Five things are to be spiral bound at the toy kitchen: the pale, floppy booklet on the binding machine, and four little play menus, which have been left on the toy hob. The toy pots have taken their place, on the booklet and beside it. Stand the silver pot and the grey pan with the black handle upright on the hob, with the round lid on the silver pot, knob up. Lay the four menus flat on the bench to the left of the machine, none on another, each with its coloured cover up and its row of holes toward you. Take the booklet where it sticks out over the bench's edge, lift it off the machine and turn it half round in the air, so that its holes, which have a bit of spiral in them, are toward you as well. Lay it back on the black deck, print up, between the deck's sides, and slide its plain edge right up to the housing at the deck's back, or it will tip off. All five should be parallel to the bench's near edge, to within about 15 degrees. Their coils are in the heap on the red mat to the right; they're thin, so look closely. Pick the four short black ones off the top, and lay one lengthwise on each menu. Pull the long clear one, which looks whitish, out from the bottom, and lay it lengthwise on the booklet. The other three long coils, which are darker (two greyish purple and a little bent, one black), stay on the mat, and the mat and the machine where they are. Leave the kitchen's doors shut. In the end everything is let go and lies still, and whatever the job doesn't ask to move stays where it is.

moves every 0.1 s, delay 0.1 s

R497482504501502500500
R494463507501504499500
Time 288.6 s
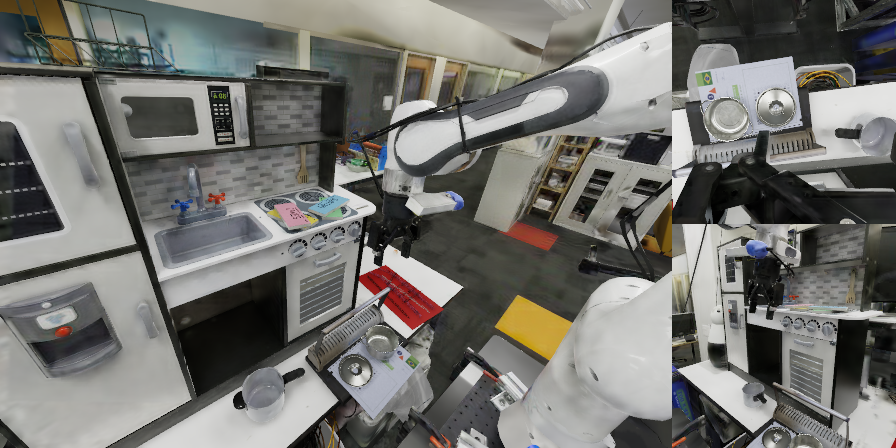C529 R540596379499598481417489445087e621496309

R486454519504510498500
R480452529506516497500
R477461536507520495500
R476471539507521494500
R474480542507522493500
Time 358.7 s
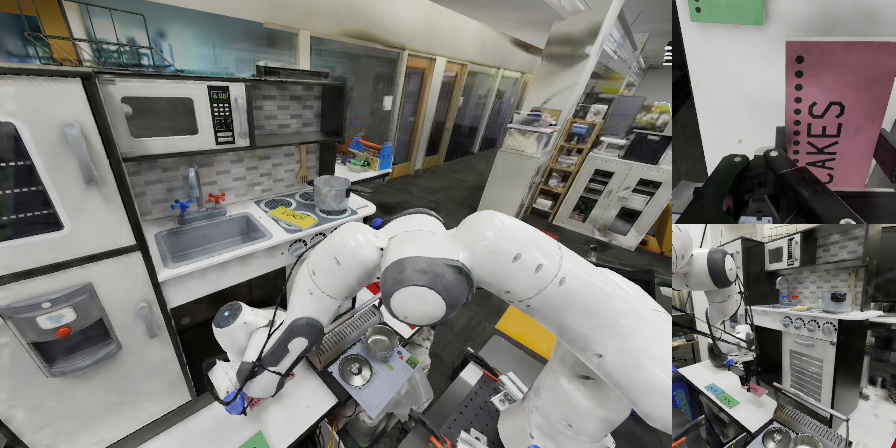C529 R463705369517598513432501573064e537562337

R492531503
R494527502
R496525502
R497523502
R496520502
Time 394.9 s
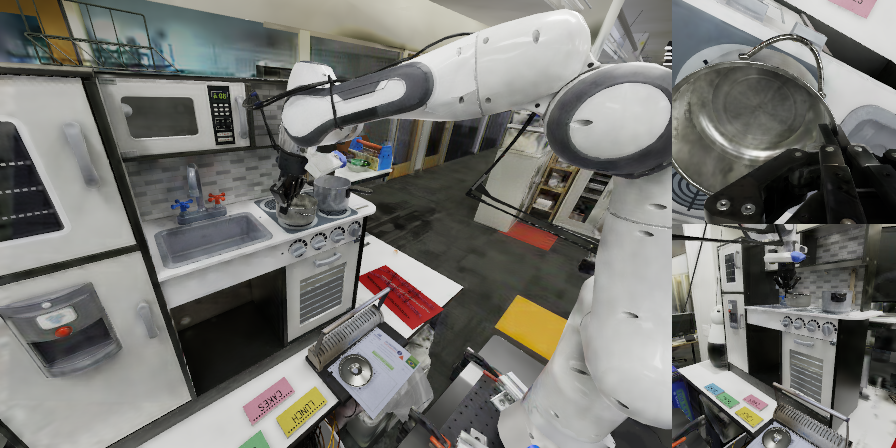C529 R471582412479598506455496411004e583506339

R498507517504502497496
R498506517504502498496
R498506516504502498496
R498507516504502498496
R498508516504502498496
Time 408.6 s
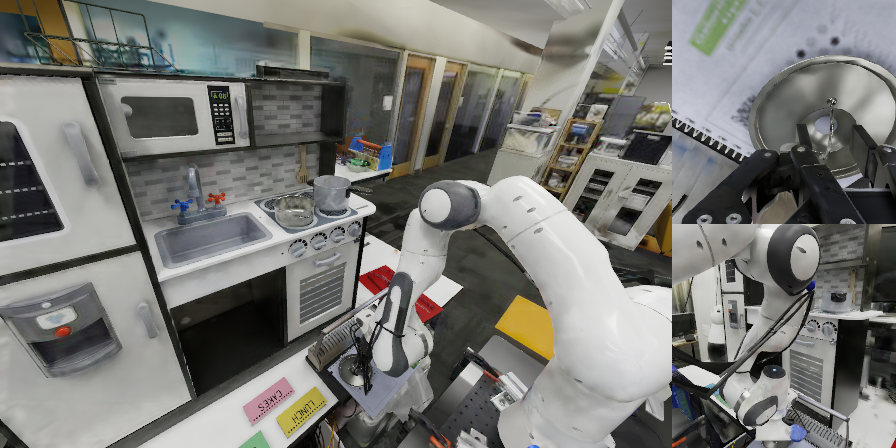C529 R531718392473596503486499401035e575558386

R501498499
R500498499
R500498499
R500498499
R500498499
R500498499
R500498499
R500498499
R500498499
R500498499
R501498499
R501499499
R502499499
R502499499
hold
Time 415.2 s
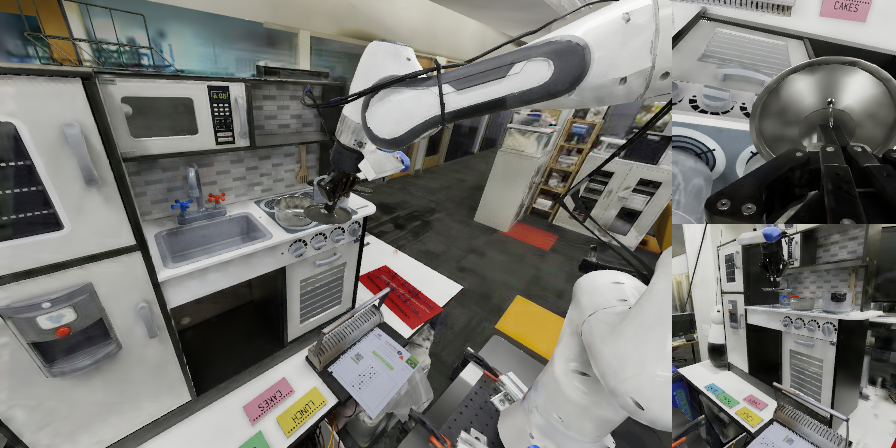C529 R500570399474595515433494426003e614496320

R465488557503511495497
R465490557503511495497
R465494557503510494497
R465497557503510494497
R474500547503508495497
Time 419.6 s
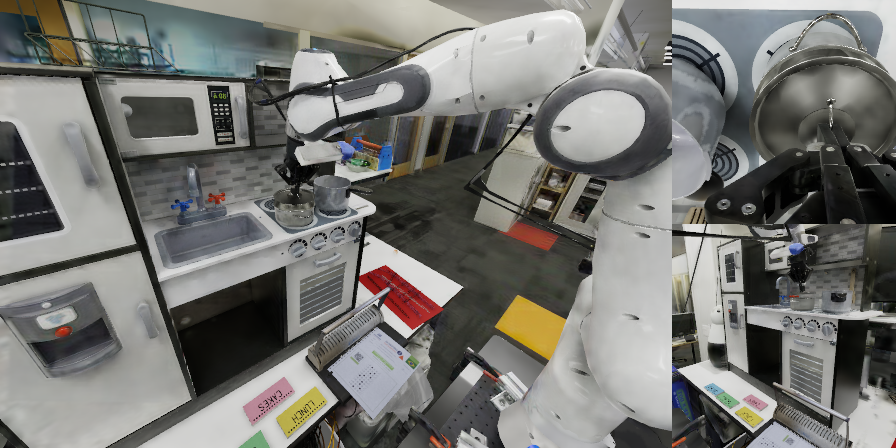C529 R476574429484596522420500440003e582506340

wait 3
R499503500
R499507500
R499506500
R499508501
R498508502
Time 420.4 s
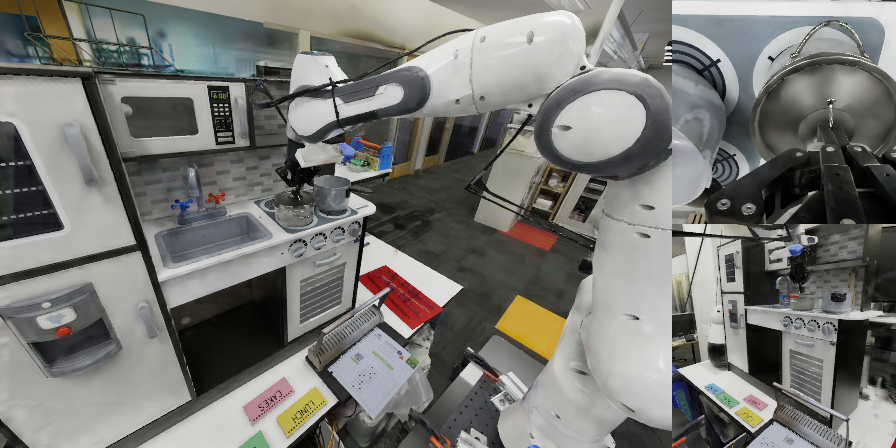C529 R477576429484596522420500440003e582506340

R497507502
R496508503
R495509503
R495508503
R495506503
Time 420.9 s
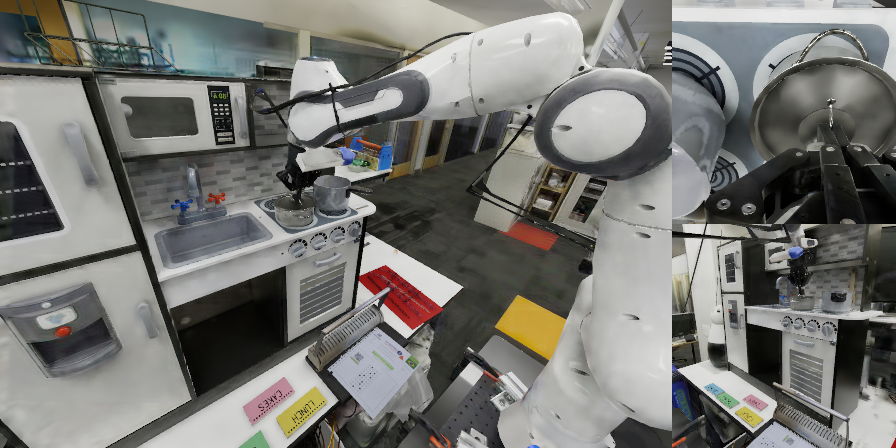C529 R478578428485597521420501440003e582506340

R495504503
R495504503
R495504503
R495504503
R496504503
R497504502
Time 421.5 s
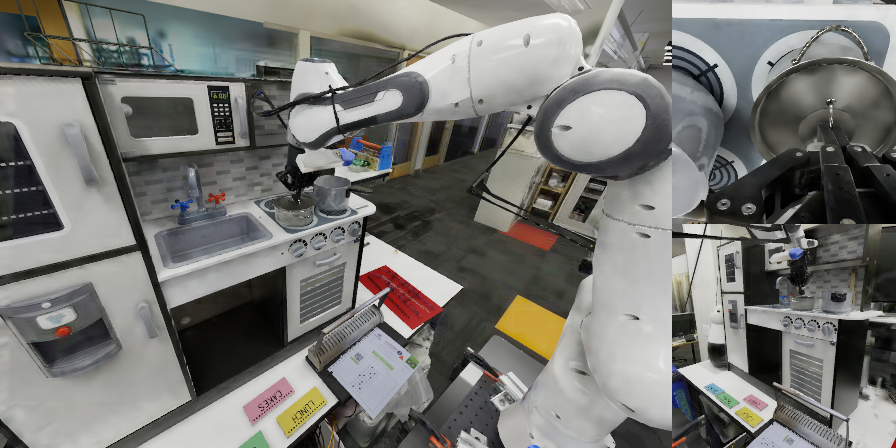C529 R477578429484596522420500440003e582506340

R498504501
R499504501
R499504501
R499504501
R499503500
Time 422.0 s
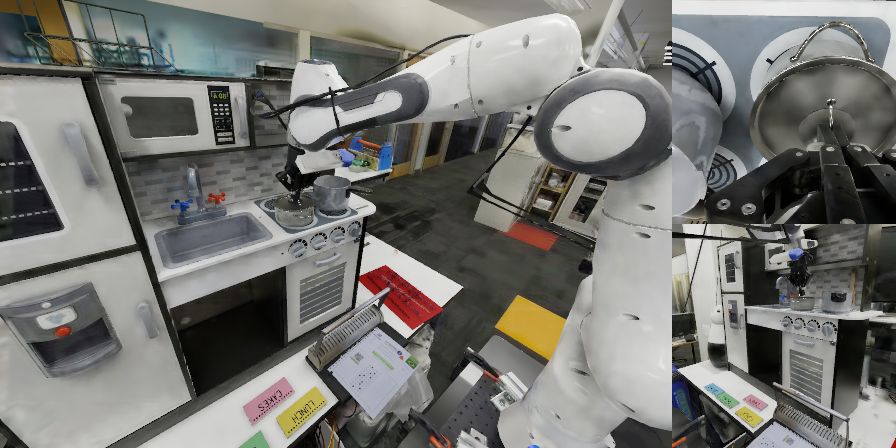C529 R477579429484596522420500440003e582506340

R499502500
hold
hold
R500499500499499500540
R500499500499499500540
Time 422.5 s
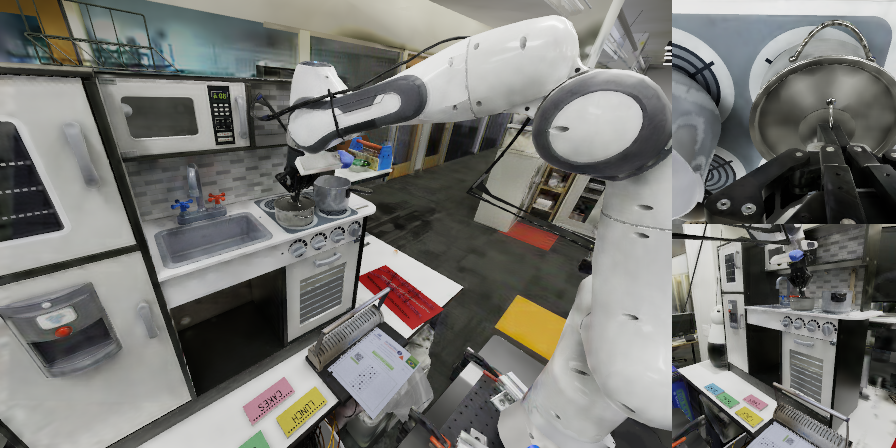C529 R476580429484596522420500440004e581507341

R500499499499499500540
R500497499499499500540
R502479496500500499540
R503460493500500498540
R509462480502500494539
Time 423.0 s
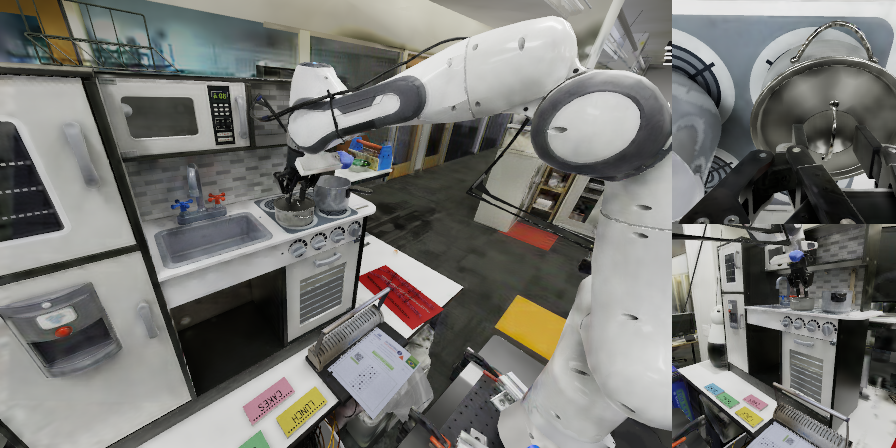C529 R476579429484596522420501440045e581507340

R515469468503501490530
R519488459504502488522
R521502456504502487513
R524513458504502487500
R527519459504502487500
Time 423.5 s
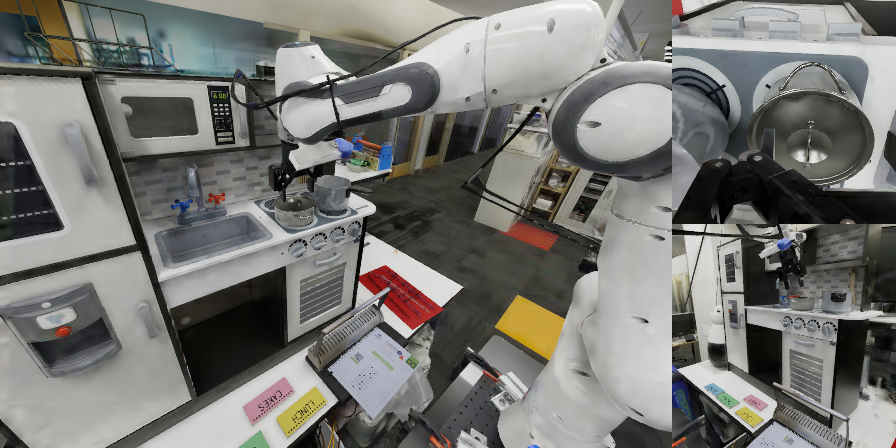C529 R480574418497597525420513441080e583505336

R527521462504502488500
R527522463504502489500
R526524465504502489500
R525526466504502489500
R522529470504502489500
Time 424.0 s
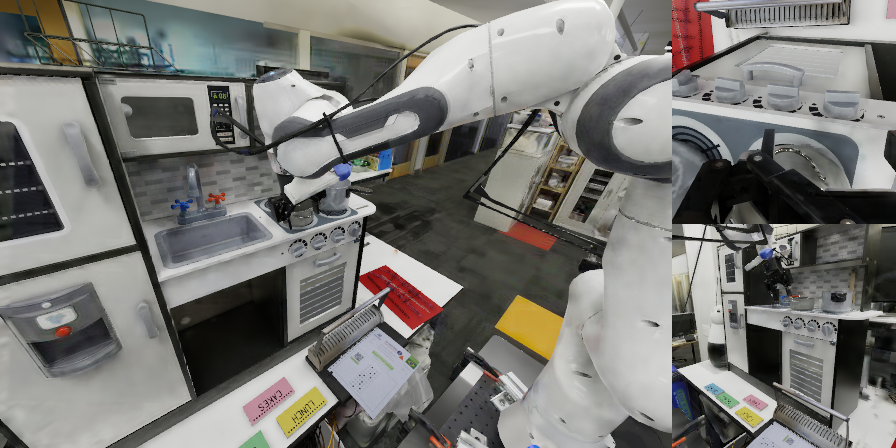C529 R485585406512595529422527443080e583504332

R520531472504502490500
R517533476505502490500
R515535479505501490500
R513537481505501490500
R512538482505501490500
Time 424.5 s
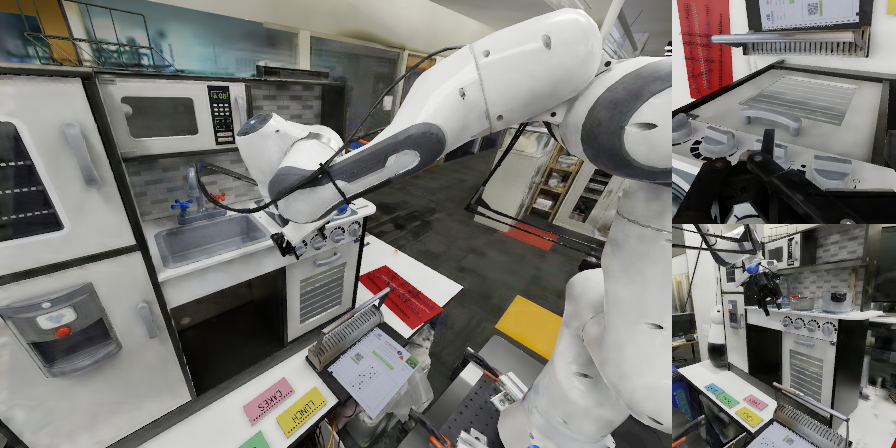C529 R491601395526591533427541446080e580505330

R511538482505501490500
R510537483505501490500
R510537483505501490500
R510537484505501491500
R509537484506501491500
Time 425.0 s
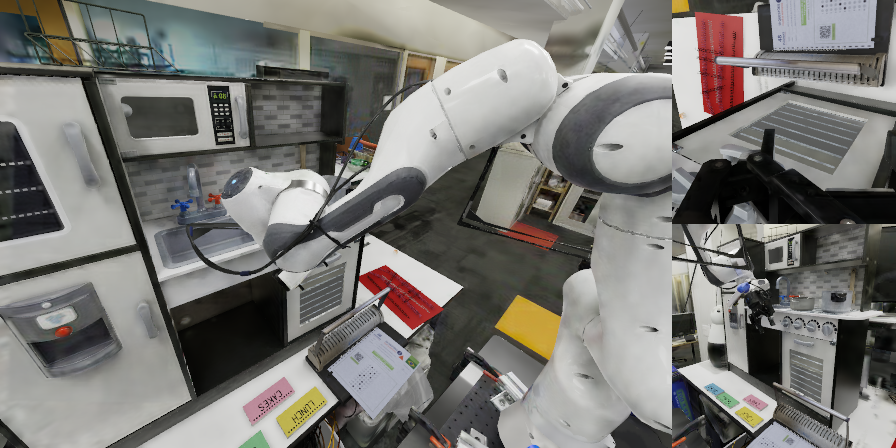C529 R495618388537585537432552448080e573509331

R510537484506501491500
R510537484506501491500
R510537484506501491500
R510537485506500491500
R509537485506500491500
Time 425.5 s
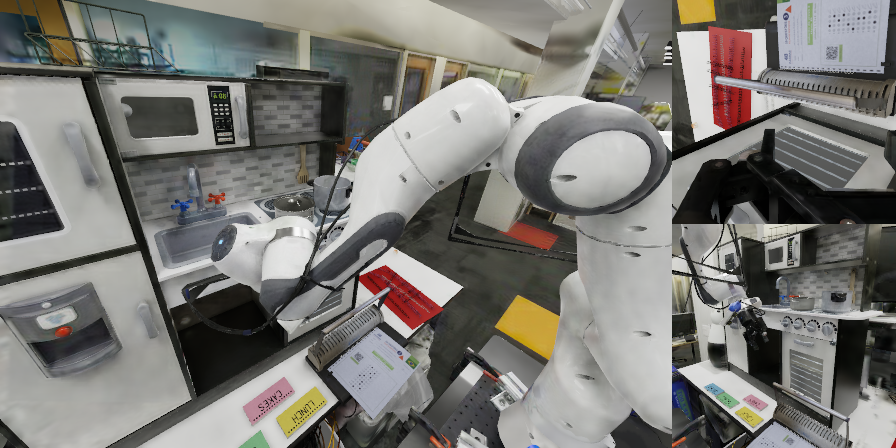C529 R498635381547578541439562451080e564515330

R509536485507500491500
R508536485507500492500
R507536486507500492500
R506536486507500492500
R505536487507500492500
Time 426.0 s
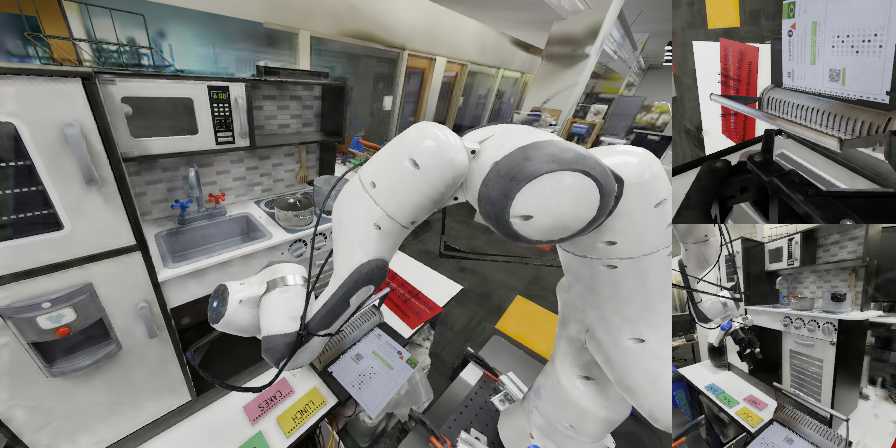C529 R504652374555570546446571455080e554524329

R505536487508500492500
R505537487508500492500
R505537487508500492500
R505537487508499493500
R505537488508499493500
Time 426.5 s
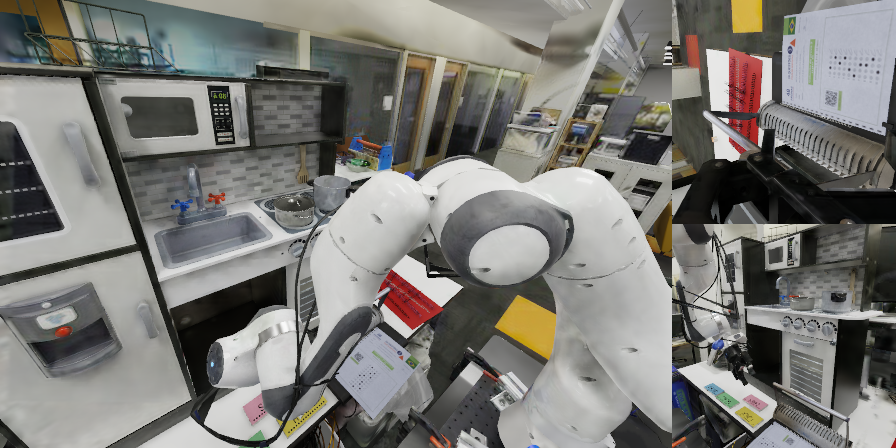C529 R508666368560562550454578459080e546534326

R505537489509499493500
R506537489509499493500
R505537490509499493500
R506538490509499493500
R506538491509498493500
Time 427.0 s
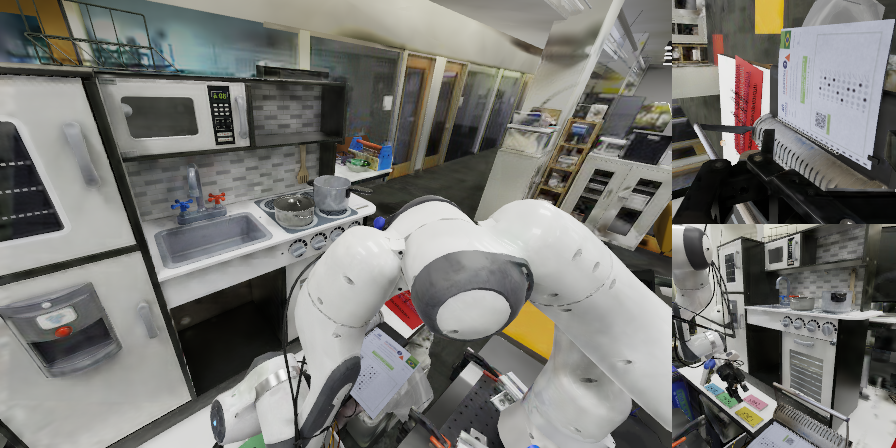C529 R514684361565551556463586465080e538550321

R506539492509498494500
R507539493509498494500
R507539495508499494500
R507539497508499495500
R502526500506499497500
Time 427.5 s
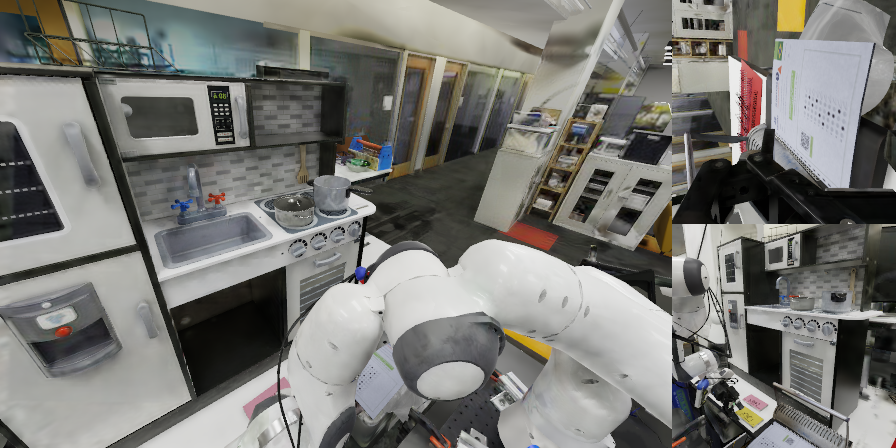C529 R520699357567542561470591470080e534566316

R502523503505500497500
R501519504505500498500
R501518505504500498500
R499512504504500499500
R499509505503500499500
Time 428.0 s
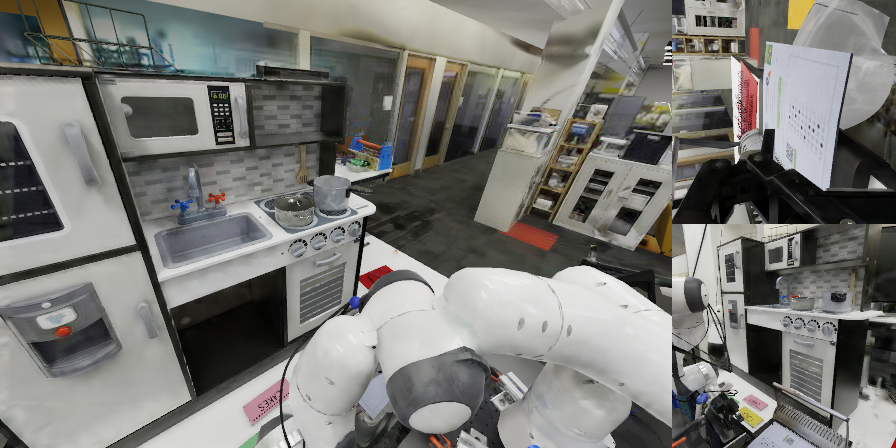C529 R524710358568537563474593474080e533579314

R498506506
R498505506
R498504506
R498505506
R498505506
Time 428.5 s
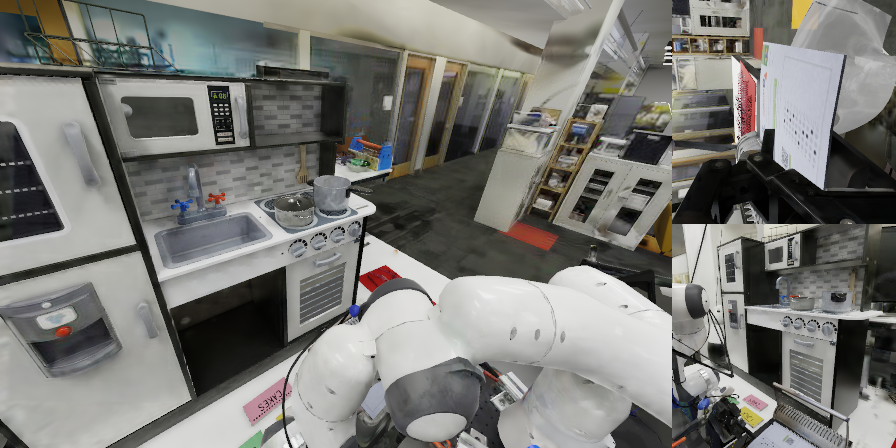C529 R526714360569535564476594476080e533584314

R497506506
R497506505
R495505504
R494503503
R493502502
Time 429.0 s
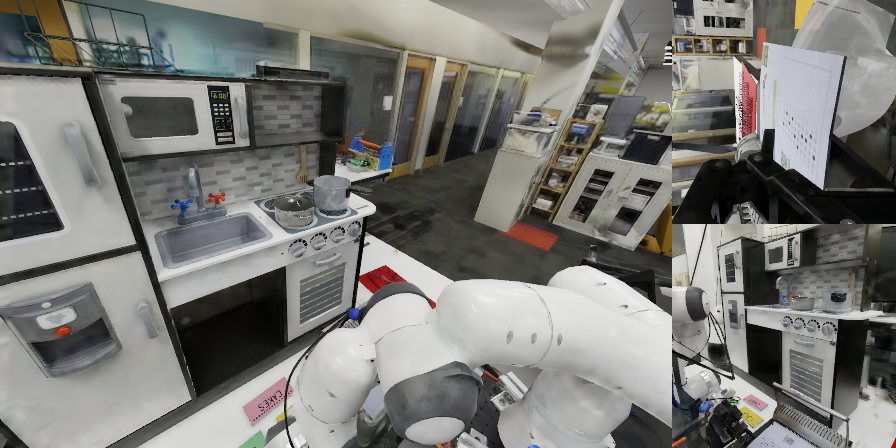C529 R528716361569533564476594476080e534586314

R493501501
R493501501
R493501501
R494501501
R497501501
hold
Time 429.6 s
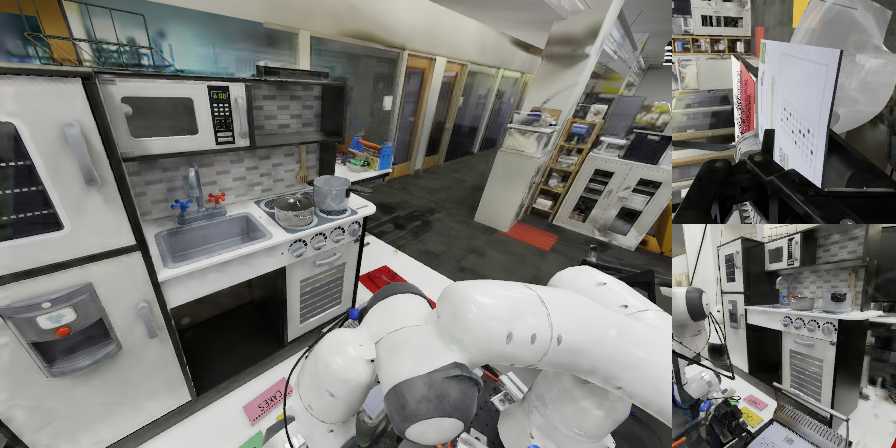C529 R526716362569534564475594476080e534586315

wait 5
R507500507
R514500514
R520500519
R523499519
R521497516
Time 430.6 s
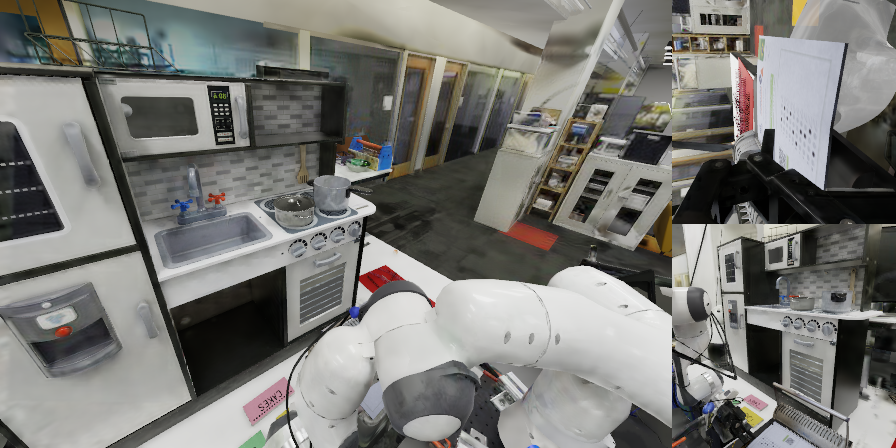C529 R529718366568534565475594477080e534586316

R515494509
R512492505
R511491504
R511490504
R511490505
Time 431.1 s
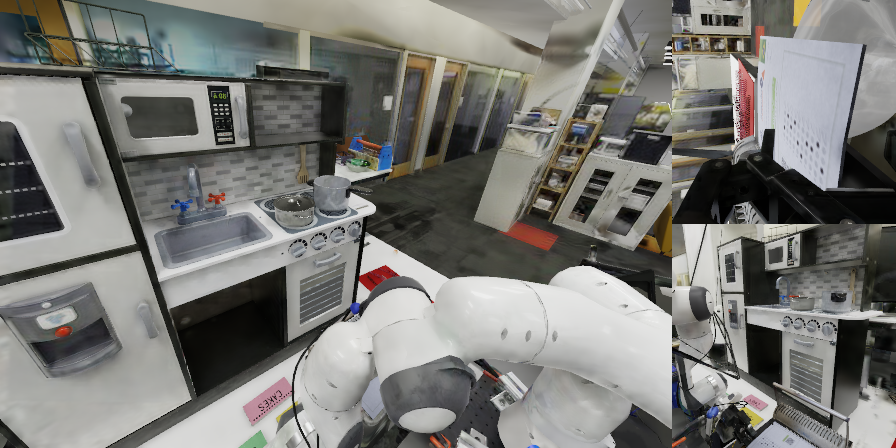C529 R533719370568534565475594477080e533586318

R511490505
R511490505
R510490504
R508491502
R506491500
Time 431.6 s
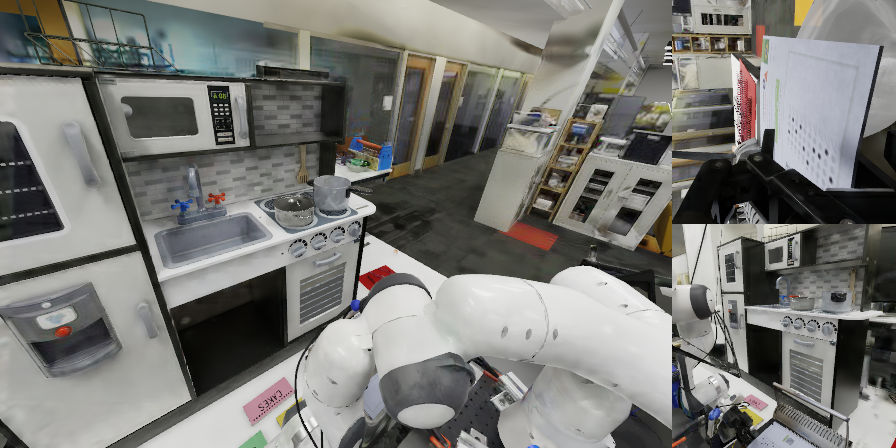C529 R536719372568534565475594477080e533585319

R505491498
R504491498
R504491498
R504491498
R503493498
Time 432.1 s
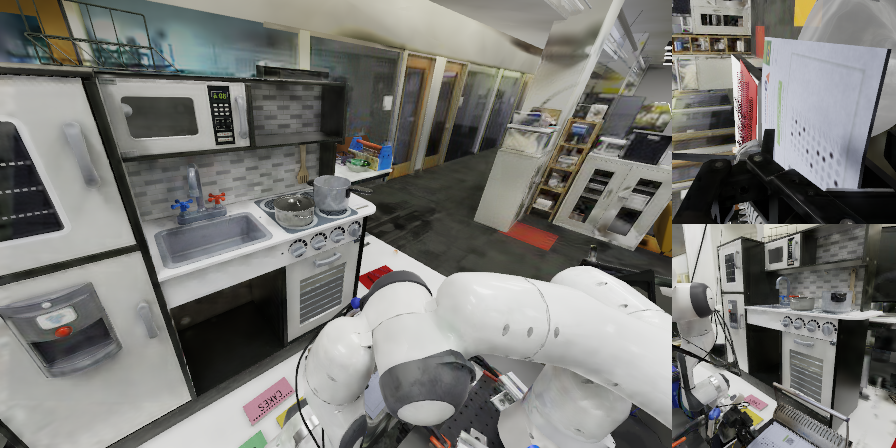C529 R536718373568534565475594477080e533584319

R502496499
hold
hold
R500502500
R499503500
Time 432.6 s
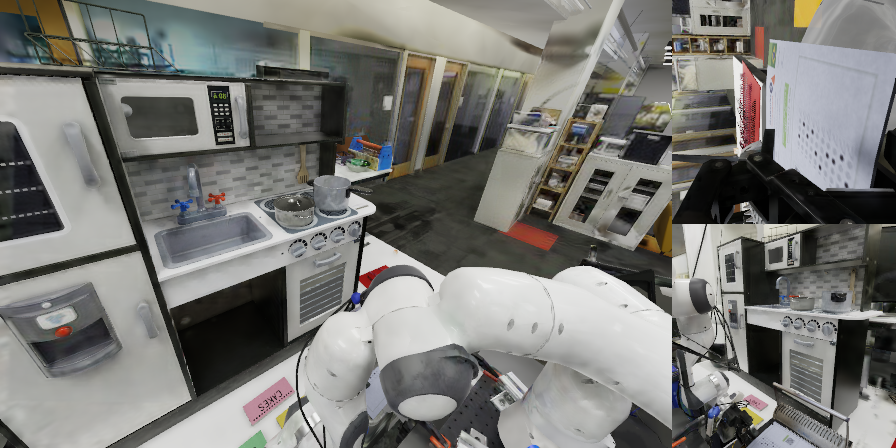C529 R537716372568534564475594476080e533581319

R499502500
R499502500
R499502500
R499502500
R499502500
R499502500
R499502500
R499502500
R499502501
R499502501
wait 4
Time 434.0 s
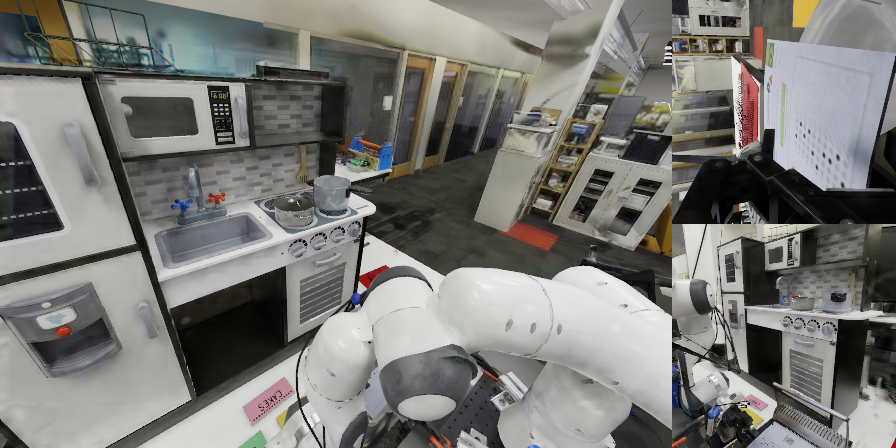C529 R537717372568535564475594476080e533582319

hold
hold
hold
R501498500501500499460
R501498500501500499460
R501498500501500499460
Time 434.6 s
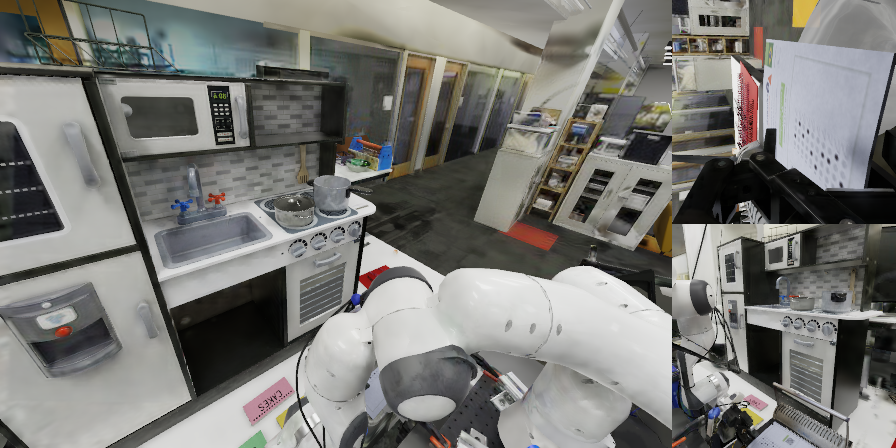C529 R537717372568535564475594476078e533582319

R500498500501500499460
R500499499501500500460
R500499499501500500460
R500499499500500500460
R500499499500500500469
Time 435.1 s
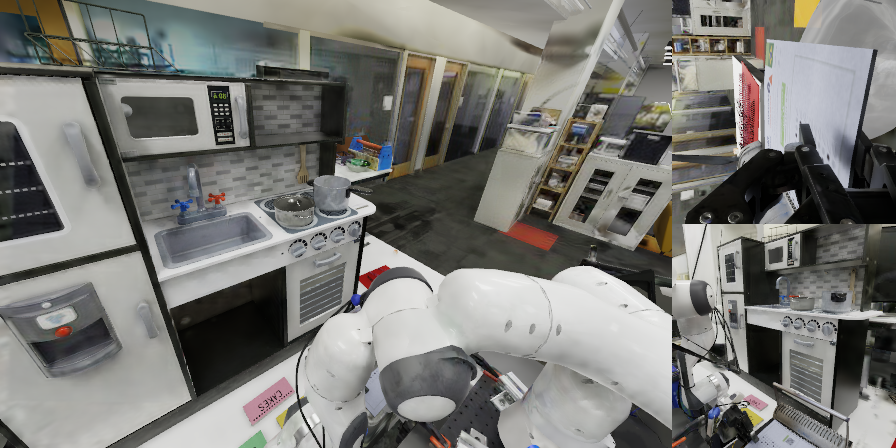C529 R537717372569534564475594477026e533582319

R500499500500500500478
R500499500500500500488
hold
R499502499
R499502499
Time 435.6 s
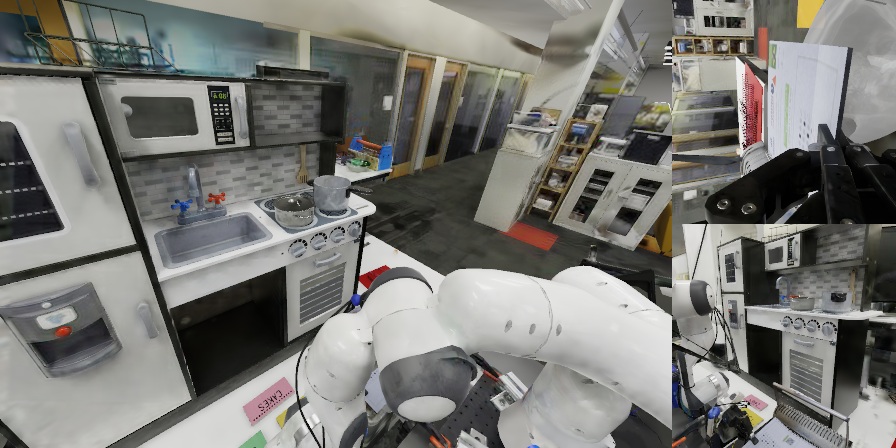C529 R537716372569533564476594477002e533582319

R499502499
R499502499
R499502499
R499502499
R499502499
R499502499
R499502499
R499502499
R499502499
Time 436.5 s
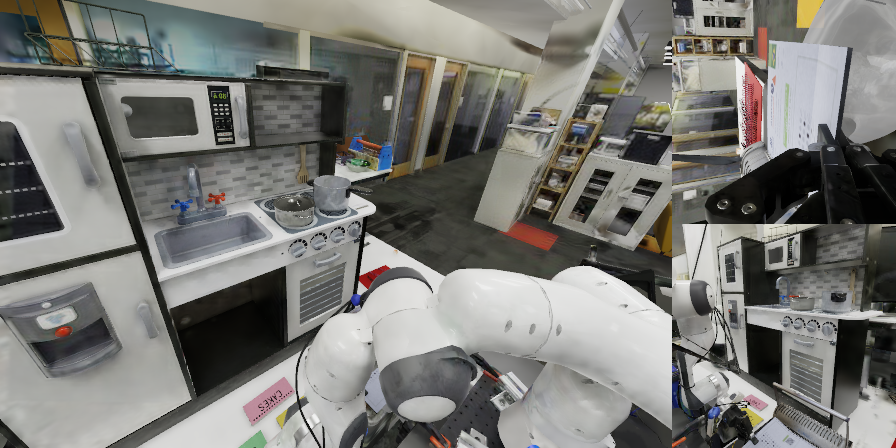C529 R537716372569533564476594477002e533582319

hold
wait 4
R505483501497501503497
R510466502494503506497
R516443504492506510497
R522422504491510511497
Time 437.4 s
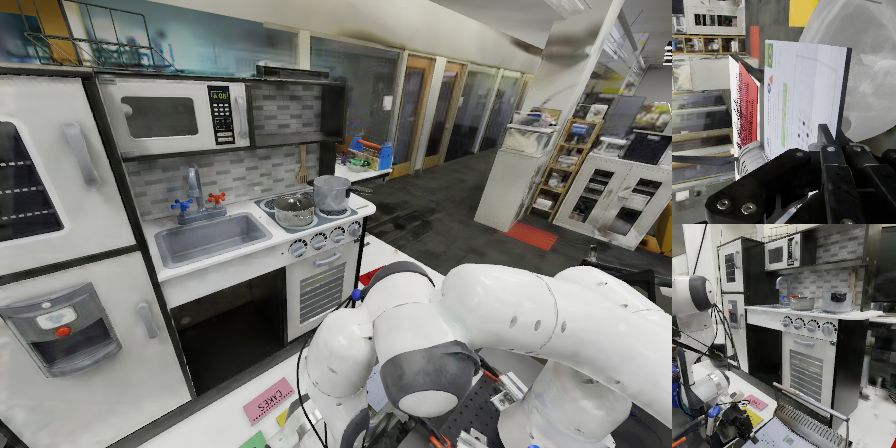C529 R537715373567538563472592474002e534576319

R523430504493509508497
R529425501493514507497
R533423499493518508497
R535423496493523508497
R533423494493526507497
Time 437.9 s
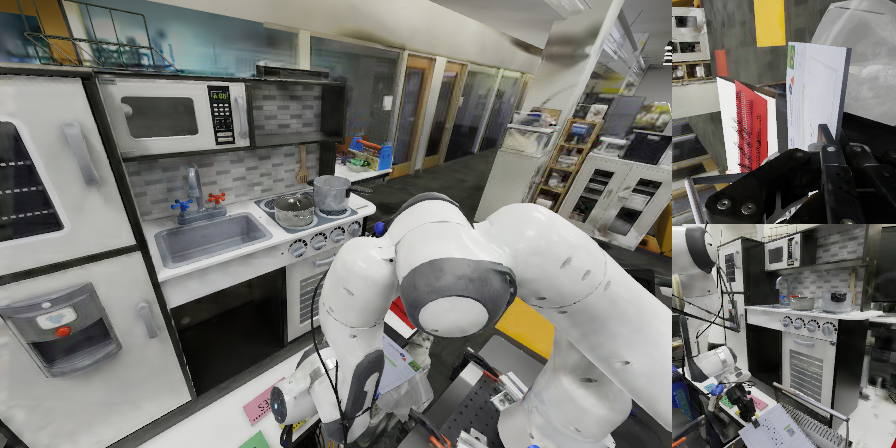C529 R540693374568553550455585471002e539548325

R530429493494527506497
R527436492494528506497
R526443494496528505497
R525447496496528503497
R523452498497528503497
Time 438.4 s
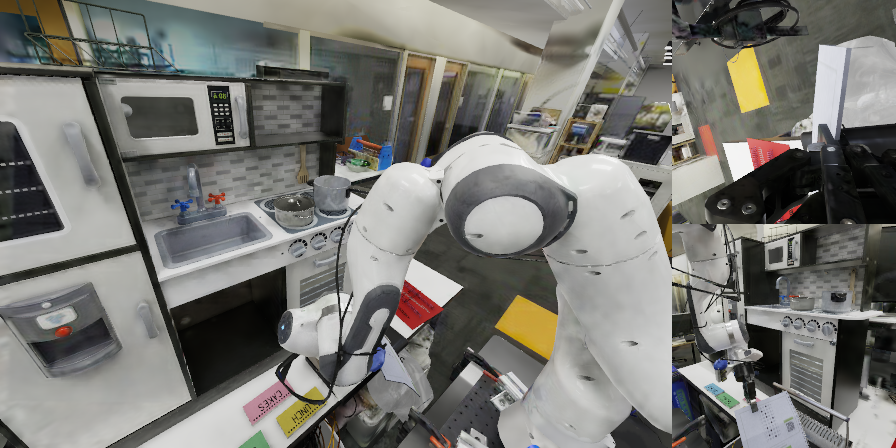C529 R544674373572566524436575486002e553527333

R522456499497528503497
R520460501498528503497
R520463501498528503497
R518465502499528503497
R518467501500529504497
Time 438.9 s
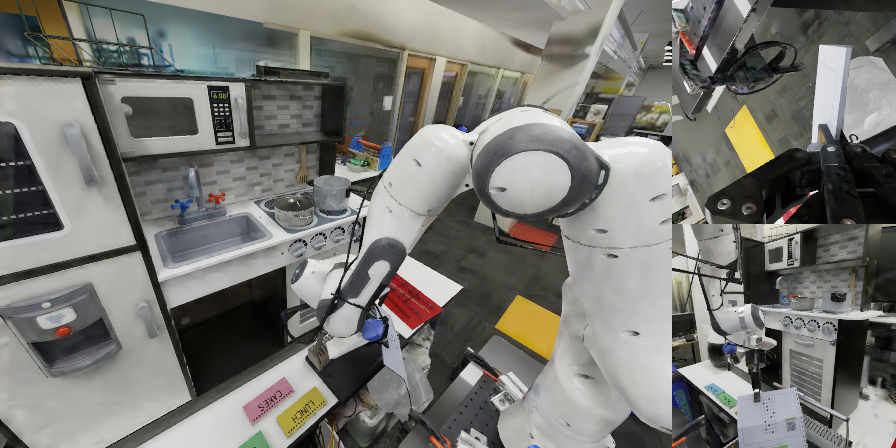C529 R547663375568573499427568508002e563518338

R516469501500529504497
R516470501500530504497
R515472501500530504497
R514474500500530503497
R512477499500530503497
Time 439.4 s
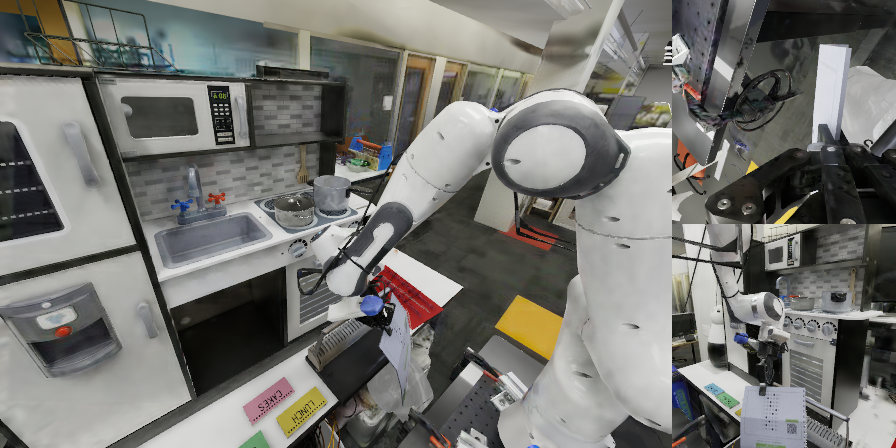C529 R549656380556580480428560535002e571513341

R511479498499529503497
R510481498499529503497
R509482498499530503497
R508485497499530503497
R507487497499530503497
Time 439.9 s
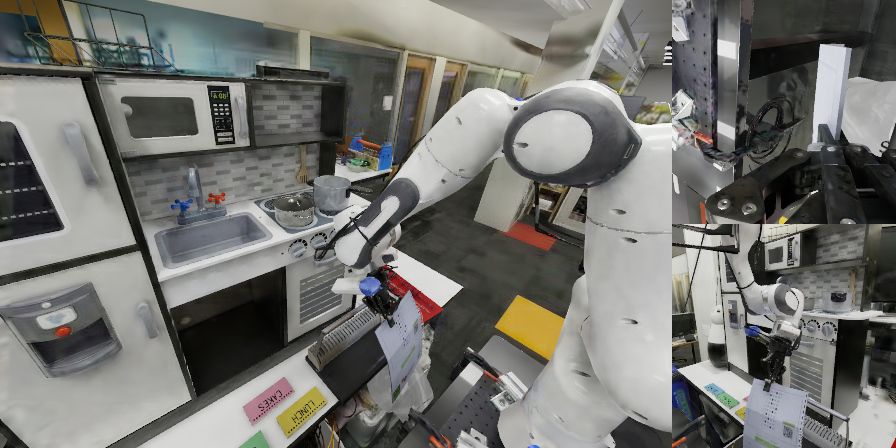C529 R550652383543584466439554558002e577510343

R506489496499530502497
R505490496499530502497
R503492495498530501497
R502494494498530501497
R502496494497530501497
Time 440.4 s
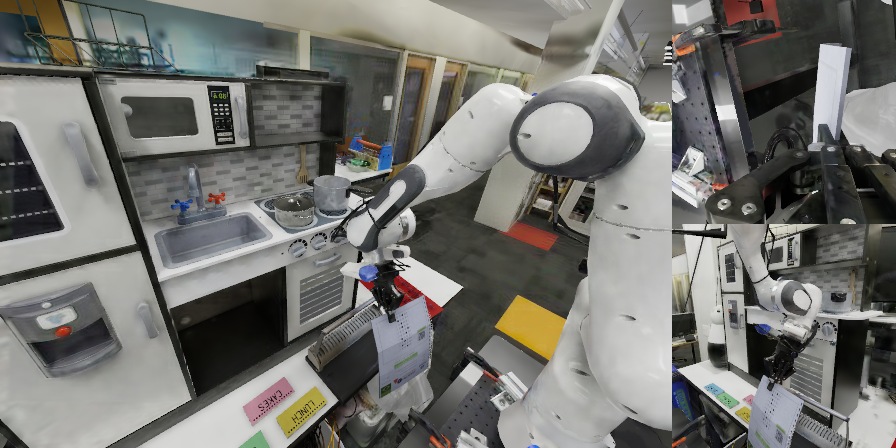C529 R550651386523587456464550579002e582508345

R502497494497530500497
R502498495496530500497
R501498496495530501497
R501500498494530501497
R502501500493530501497
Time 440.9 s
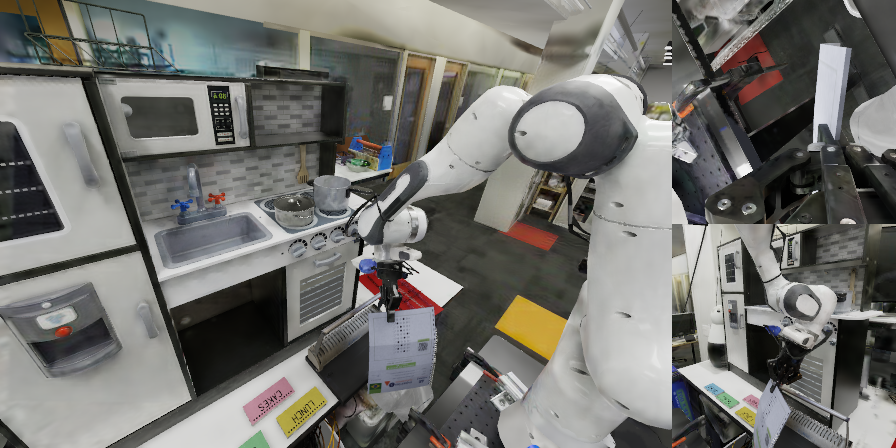C529 R550653388504587451493549587002e584508347

R502503503492530502497
R502505506492529502497
R503507509490529502497
R503508511489528503497
R503509514488528504497
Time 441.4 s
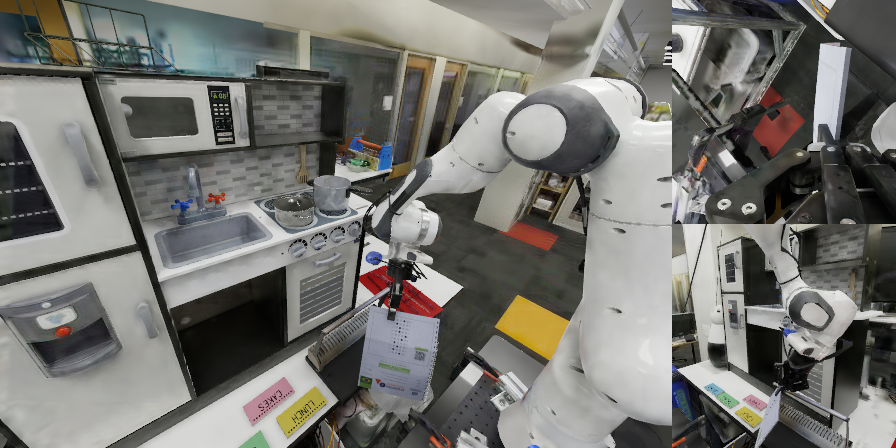C529 R551655391485585449520553582002e586509351

R502509517487527505497
R501508520487526506497
R499506519486523506497
R497503516487519506497
R494501513488515507497
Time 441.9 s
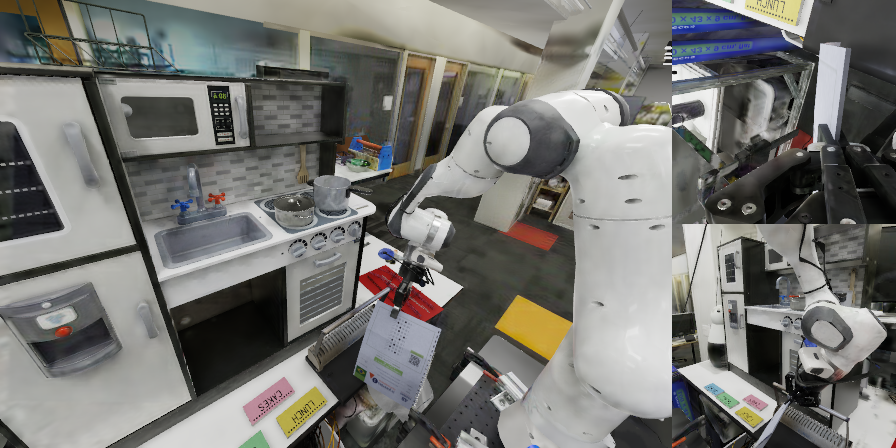C529 R556661399463579451545561565002e587513360

R492499510489512507497
R491497508490510506497
R491496507490508506497
R491495507491508506497
R492495507491508507497
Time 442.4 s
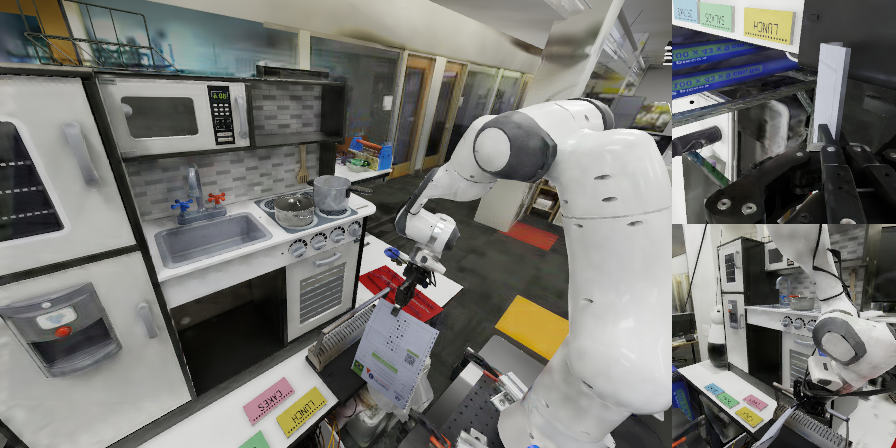C529 R557664404454575452551566555002e587517365

R492494506491507507497
R491493503492505506497
R490492501493504506497
R489491499494503505497
R488490498494502505497
